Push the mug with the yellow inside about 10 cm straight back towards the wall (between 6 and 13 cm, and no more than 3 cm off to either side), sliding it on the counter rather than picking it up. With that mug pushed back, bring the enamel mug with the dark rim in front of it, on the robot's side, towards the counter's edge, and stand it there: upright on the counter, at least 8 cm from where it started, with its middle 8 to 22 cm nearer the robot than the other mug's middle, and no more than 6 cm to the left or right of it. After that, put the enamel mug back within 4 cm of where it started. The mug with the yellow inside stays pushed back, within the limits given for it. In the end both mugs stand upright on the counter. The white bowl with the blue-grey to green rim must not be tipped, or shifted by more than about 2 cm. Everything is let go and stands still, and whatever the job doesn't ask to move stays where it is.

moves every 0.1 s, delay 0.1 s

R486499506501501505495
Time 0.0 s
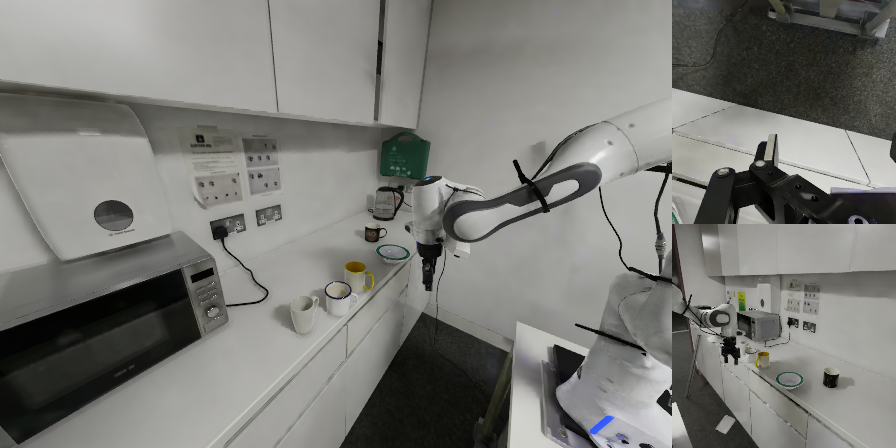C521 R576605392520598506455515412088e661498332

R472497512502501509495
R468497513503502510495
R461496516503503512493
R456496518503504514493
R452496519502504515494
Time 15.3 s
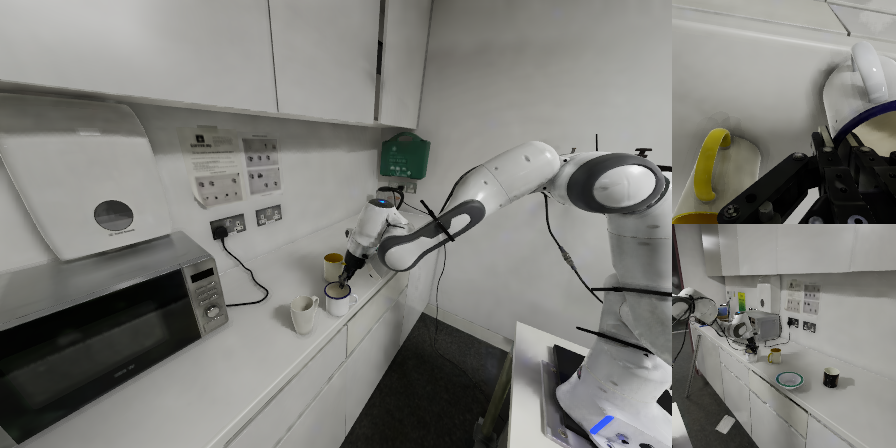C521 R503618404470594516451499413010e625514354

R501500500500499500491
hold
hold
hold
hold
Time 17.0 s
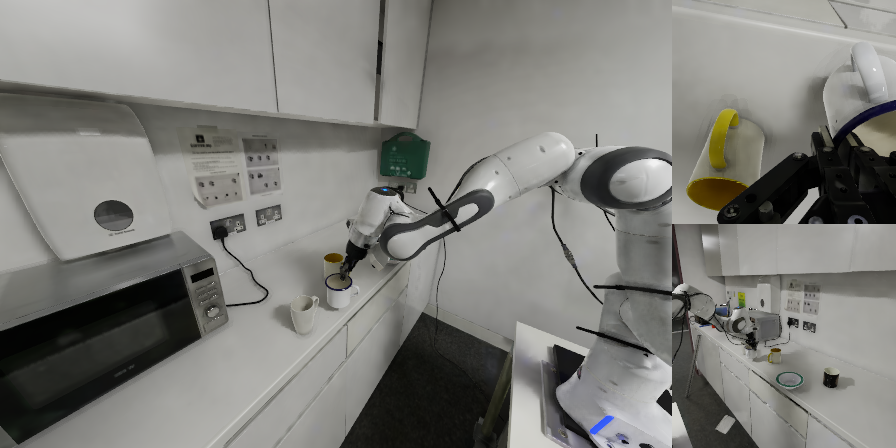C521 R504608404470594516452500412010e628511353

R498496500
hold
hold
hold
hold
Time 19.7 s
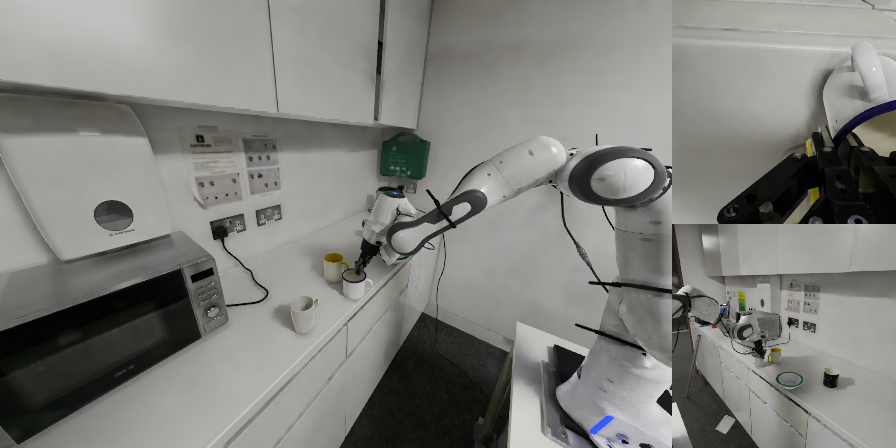C521 R520616424473595518443499418010e631511357

R499504503
R499503502
hold
hold
hold
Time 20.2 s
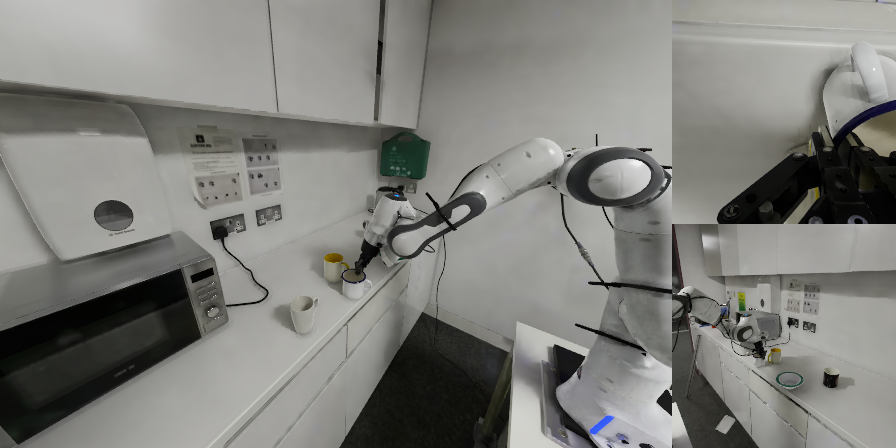C521 R519617425472594519443499418010e631511357

hold
R500499500500500499538
R500499500500500499538
R501499501500500499537
R501500501500500499527
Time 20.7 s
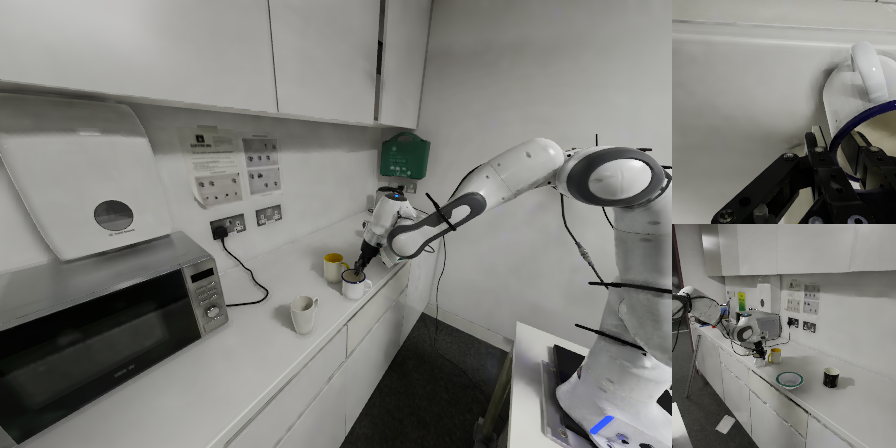C521 R519617424472594519443499418034e631511357

R501500500500500499518
R500500500500500499509
hold
hold
hold
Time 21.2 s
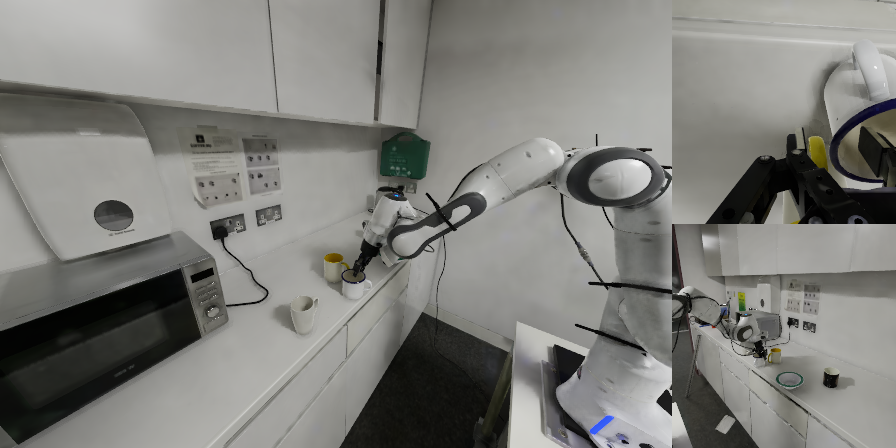C521 R519617425472594519443500418047e631511357

hold
hold
hold
hold
hold
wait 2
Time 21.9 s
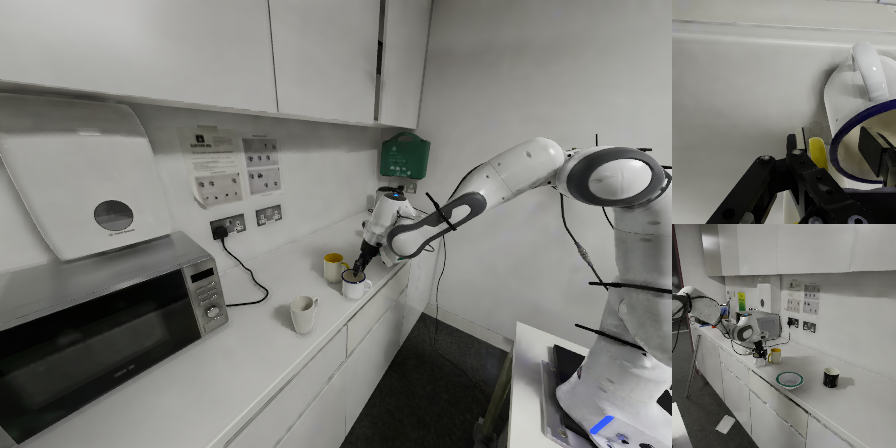C521 R519617424472594519443500418047e631511357

hold
R500501500500500501460
R500501500500500501460
R500501500500500501460
R500500500500500501466
R500500500500500501476
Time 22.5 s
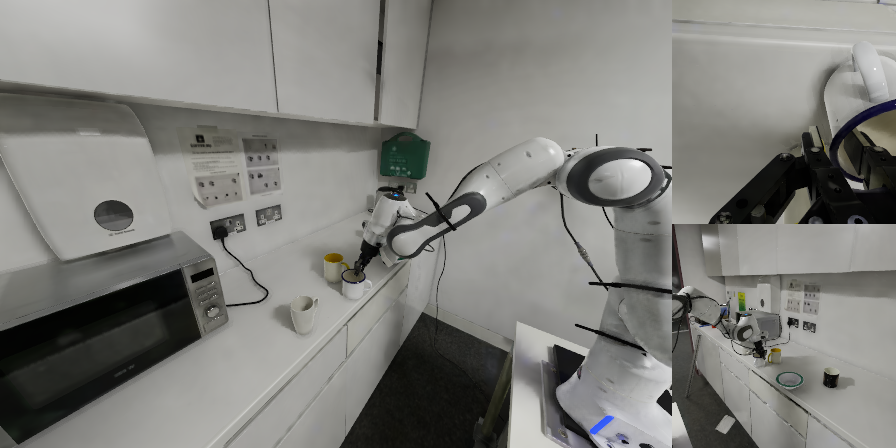C521 R520617425473594519443500418012e631511357

R500500500500500501485
R500500500500500501491
R500500500500500501491
R500500500500500501491
hold
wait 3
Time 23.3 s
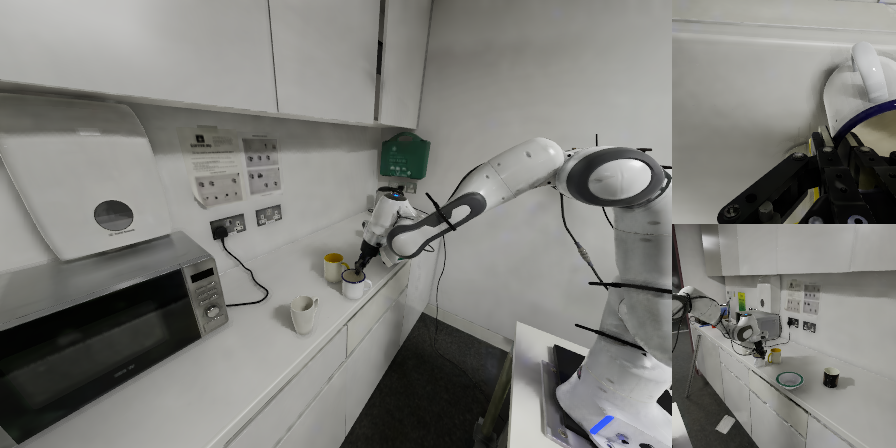C521 R519617425472594519443500418010e631511357

R500492500
R501484499
R501472499
R500461499
R501465498
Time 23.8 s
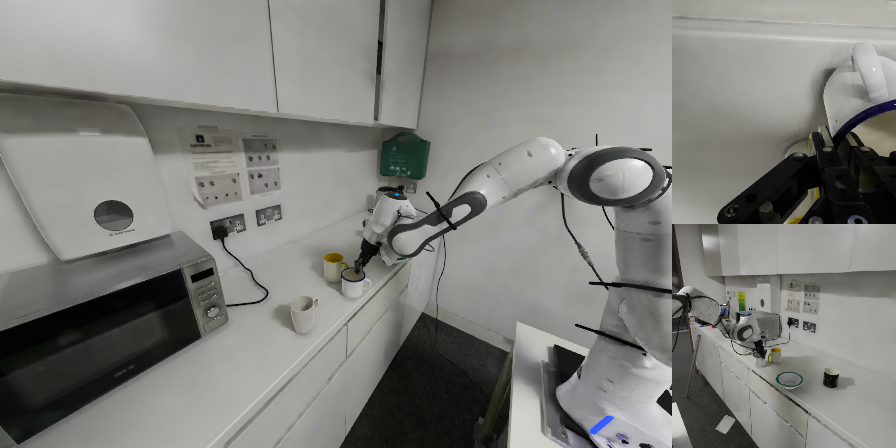C521 R519614425471593520442499418010e631511357

R503474496
R504484495498499497491
R503491495498499497491
R503493496498499497491
R502492496498499498491
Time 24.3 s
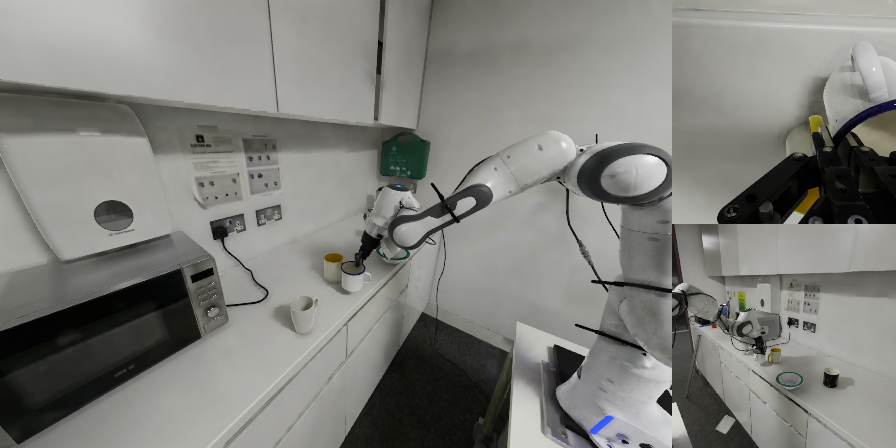C521 R519609425471594520442499419010e633509355

R501492497
R501493498
R501496499
hold
hold
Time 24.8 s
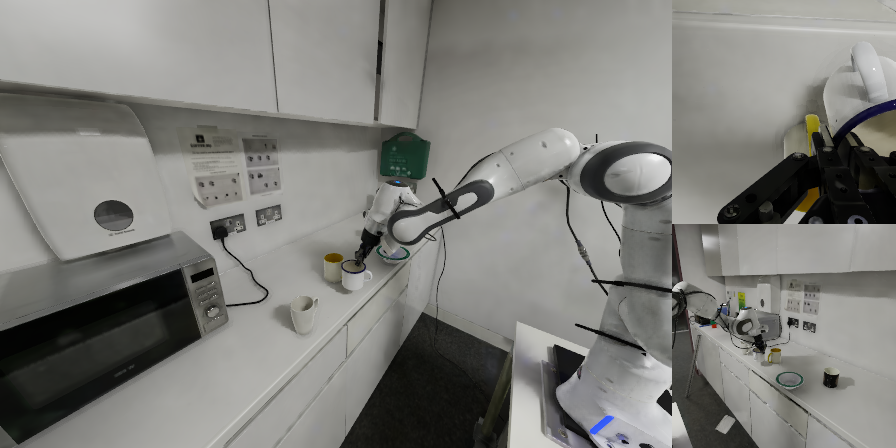C521 R519607424472594519443499418010e634509355

hold
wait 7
R490501489500498500491
R481501477500496500491
R476500472501496500491
R471501468501495500491
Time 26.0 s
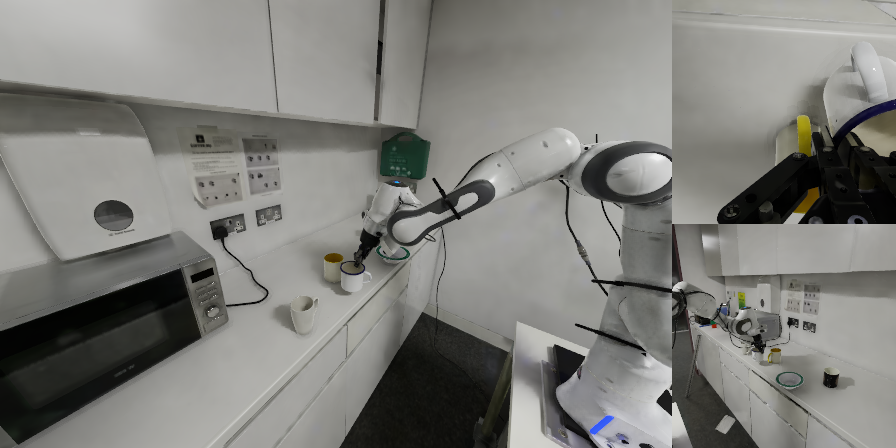C521 R516607418471594517446498416010e633509354

R468502468501495500491
R467502471501496500491
R473502480501497499491
R478509487
R483513493
